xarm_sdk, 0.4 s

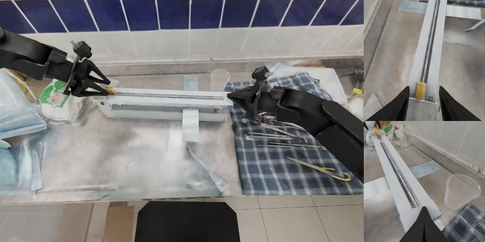R 545 -122 108, 50 77 -38, 84 -54 2, 0. L 551 260 140, 10 -70 -70, -99 -14 0, 42. Base. Camera 220 24 503, 51 1 -86, 1 -100 -1
right.set_servo_cartesian([545.3, -121.8, 108.4, 177.5, -67.3, 59.6])
right.set_gripper_position(0)
left.set_servo_cartesian([551.0, 260.4, 140.4, -179.8, -45.3, -82.0])
left.set_gripper_position(358)
base.move(0.0, 0.0, 0.0)

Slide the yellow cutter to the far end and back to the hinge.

right.set_servo_cartesian([543.2, -119.8, 97.6, 179.4, -67.1, 57.9])
left.set_servo_cartesian([550.7, 258.0, 138.2, -179.7, -45.4, -82.0])
left.set_gripper_position(353)
